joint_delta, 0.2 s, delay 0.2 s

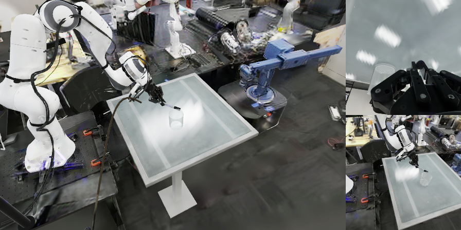R joints 44 34 -32 -125 -62 162 123, 587 75 56, 41 -43 -81, 72 69 0, 15. Camera 217 -835 911, 31 65 -70, 90 -45 -2

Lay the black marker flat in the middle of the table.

R586620433542400533669485
